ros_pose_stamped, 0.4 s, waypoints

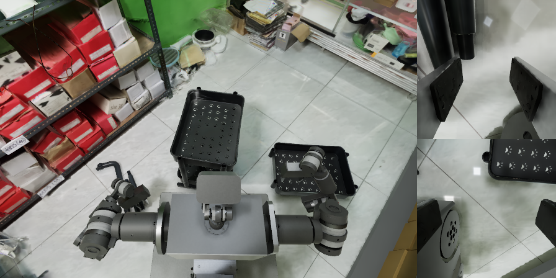R 298 -400 328, 1 2 -100, 4 -100 -2, 86. L 221 425 77, -7 -19 -98, 50 -85 14, 43. Camera -131 18 1430, 52 1 -86, 2 -100 0
right_pose: {position: {x: 0.2981, y: -0.3998, z: 0.3281}, orientation: {x: -1.000, y: -0.020, z: -0.007, w: 0.010}}
right_gripper: {position: 0.0860}
left_pose: {position: {x: 0.2206, y: 0.4251, z: 0.0768}, orientation: {x: 0.961, y: 0.256, z: -0.057, w: 0.086}}
left_gripper: {position: 0.0435}

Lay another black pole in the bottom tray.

right_pose: {position: {x: 0.2981, y: -0.3998, z: 0.3280}, orientation: {x: -1.000, y: -0.020, z: -0.007, w: 0.010}}
left_pose: {position: {x: 0.1597, y: 0.4498, z: 0.0596}, orientation: {x: 0.961, y: 0.250, z: -0.110, w: 0.032}}
left_gripper: {position: 0.0440}
